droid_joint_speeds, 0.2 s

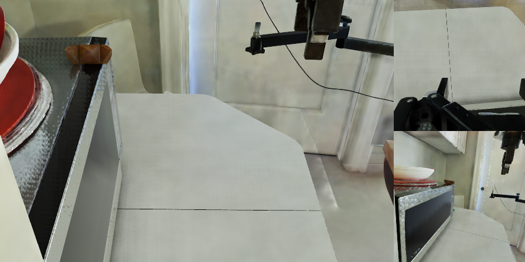R joints 1 -30 -2 -140 -1 112 -1, 401 -6 390, 2 1 -100, 0 100 1, 84. Camera 518 503 620, 4 -81 -59, -100 -5 0

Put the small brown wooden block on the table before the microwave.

[0.00, 0.38, -0.11, 0.33, 0.00, 0.13, -0.16, 0.01]
